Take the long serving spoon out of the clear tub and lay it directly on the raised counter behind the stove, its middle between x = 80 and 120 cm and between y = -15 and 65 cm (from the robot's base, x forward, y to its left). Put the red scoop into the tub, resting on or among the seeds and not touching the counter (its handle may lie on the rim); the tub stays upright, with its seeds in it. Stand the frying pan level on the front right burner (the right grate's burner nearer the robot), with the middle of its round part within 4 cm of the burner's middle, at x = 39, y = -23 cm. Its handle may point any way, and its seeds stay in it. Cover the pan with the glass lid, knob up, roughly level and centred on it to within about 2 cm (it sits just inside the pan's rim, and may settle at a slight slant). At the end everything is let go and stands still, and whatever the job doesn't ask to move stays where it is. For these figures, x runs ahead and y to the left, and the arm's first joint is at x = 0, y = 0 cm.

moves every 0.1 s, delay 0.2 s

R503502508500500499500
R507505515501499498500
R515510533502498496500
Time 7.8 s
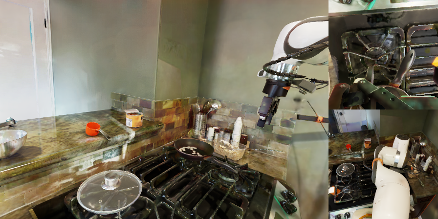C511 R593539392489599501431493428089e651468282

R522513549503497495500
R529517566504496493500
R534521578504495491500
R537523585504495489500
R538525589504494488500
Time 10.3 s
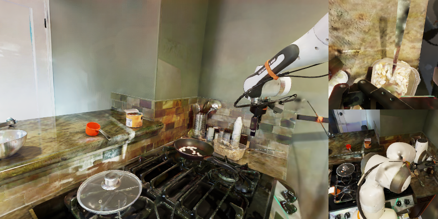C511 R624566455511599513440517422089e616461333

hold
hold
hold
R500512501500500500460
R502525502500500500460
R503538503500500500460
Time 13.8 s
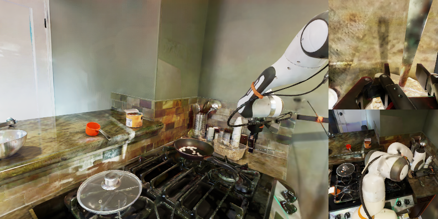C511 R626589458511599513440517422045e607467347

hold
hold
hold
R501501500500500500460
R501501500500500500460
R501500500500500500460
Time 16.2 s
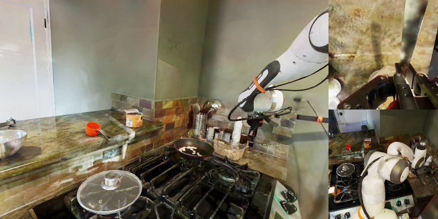C511 R624580459510599514442517421013e610465343

R496462492499503499490
R499478493499504498490
R501490495499504498490
R502496496499504497490
R502499497498503497490
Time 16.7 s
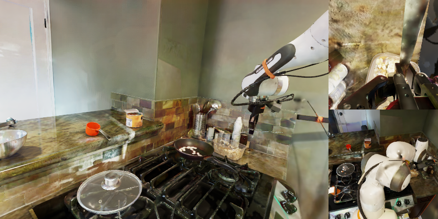C511 R621564457508599514442516421013e615461335

R502499497498503497490
R502499497499503497490
R501498499499503498490
R501498500
R501498500
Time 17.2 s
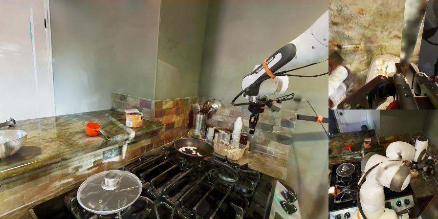C511 R621564456510599513440517421013e616461334

R501498501
hold
hold
hold
hold
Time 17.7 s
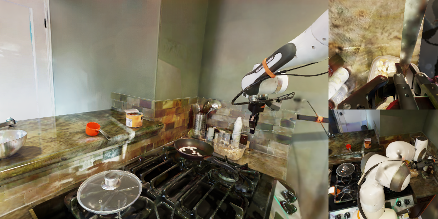C511 R622563456511599513439517422013e615461334

R492497499500498500490
R484493497
R467484493501496501490
R453476490502494502490
R435466484503492503490
R423459480503490504490
R415457477503489504490
R412458476503489504490
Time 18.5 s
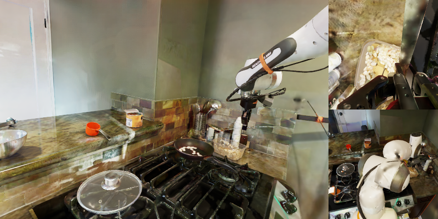C511 R607558455510598515444518419013e616460331

R412464477503489504490
R412469477503488504490
R411477478503488504490
R410482479503487503490
R408489479503487504490
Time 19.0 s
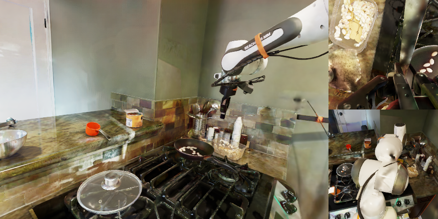C511 R573543447503598520456519412013e617459325

R406493480503487504490
R404498483503487504490
R401501486503487505490
R399503489503487505490
R398504490503487505490
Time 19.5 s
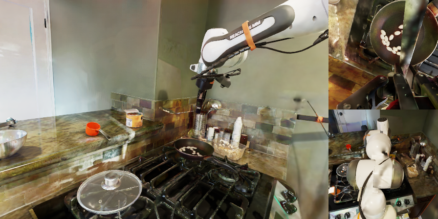C511 R539538437496597524471522407013e611459324

R397505492503487505490
R396506493503487505490
R395508495503488505490
R395510498503490504490
R397513502502492504490
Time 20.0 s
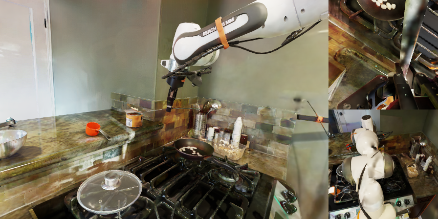C511 R504537429487596526486525404013e597463328

R398516505501493503490
R403520508500495503490
R408522510499497502490
R419521511
R428520512
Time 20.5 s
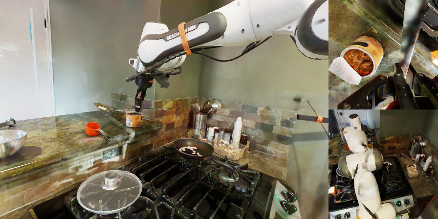C511 R470539426482594528495528404013e578473335

R444517511
R456515510
R470512508
R481509507
R488507506498500502490
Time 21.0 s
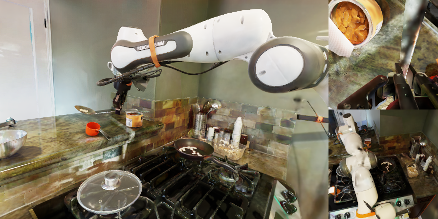C511 R450543428482594529496528404013e562490342

R493507505497500502490
R495507504497500502490
R496508503498499502490
R497507502
R497504500
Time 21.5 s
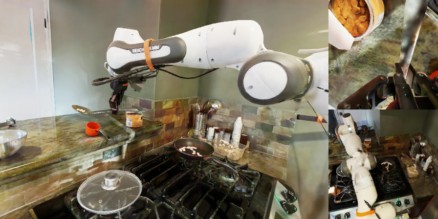C511 R447544429482594528495528404013e559496344

R498501499
R498499499
R499498500
hold
hold
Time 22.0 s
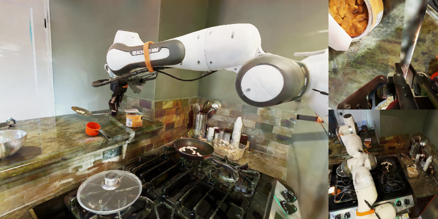C511 R446546429481594527495527404013e559497345

hold
R502500499
R502500499
R502501499
R502501499
R502500499
R502500499
R502499499
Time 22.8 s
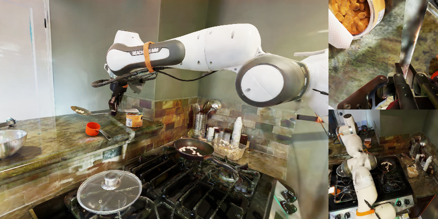C511 R446546430480594527496527404013e559497345

R502499499
R502498499
R501499499
hold
hold
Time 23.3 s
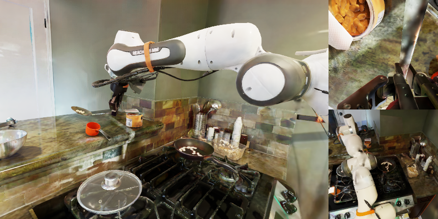C511 R446546430480594527496527404013e559497345

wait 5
R494507500
R489514500
R483523501
R480528503
R478527505
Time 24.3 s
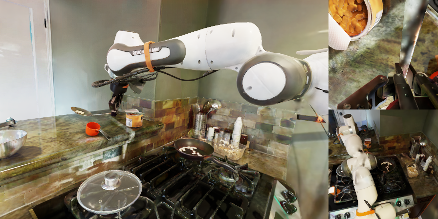C511 R446547429480594527496526404013e559497345

R480522507
R482517507e485540511
R485514506e488535509
R488512506
R490510506500503501490e491527507
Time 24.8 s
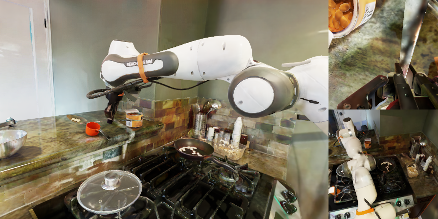C511 R442555428481595526498526404013e556504346

R491510506500503501490e493523506
R493511506500503501490
R496513506500503500490e495515504
R498511505500503500490
R497507505501503501490e497510503
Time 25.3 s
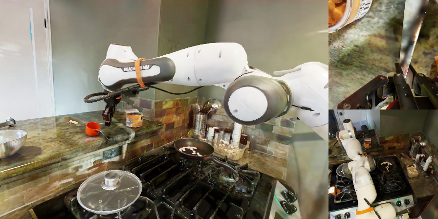C511 R439558428480595526499526403013e554507347

R498505506501503501490
R498505506501503501490
R499505505501503500490
R499505505501503500490
R499504505
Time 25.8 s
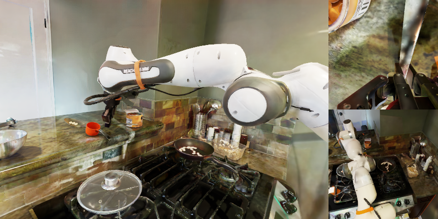C511 R439559429480595526498526403013e554508347

R499504505
R499503504
R499503503
R500502502
hold
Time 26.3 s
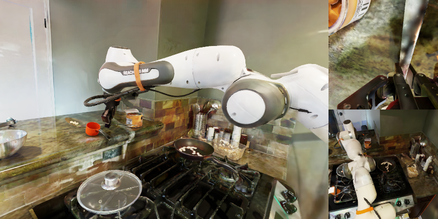C511 R439560430480594527496527404013e554509347

hold
R502500498
R502500498
R502500497
R502500497
